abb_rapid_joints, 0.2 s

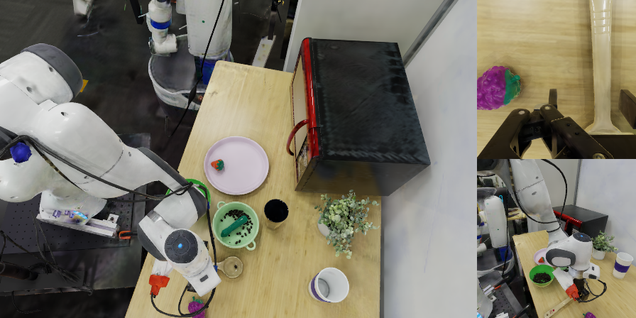R joints -15 15 -17 -143 15 160 -33, 392 -267 59, 2 -1 -100, 25 97 -1, 66. Camera 491 -404 1056, 4 46 -89, 100 -7 1
MoveAbsJ [-14.8,15.3,-17.1,-143.0,15.3,159.7,-32.6], vmax, fine, tool0;
g_MoveTo 65.6;

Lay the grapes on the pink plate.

MoveAbsJ [-13.2,13.6,-21.8,-141.7,13.7,155.3,-20.6], vmax, fine, tool0;
g_MoveTo 75.9;
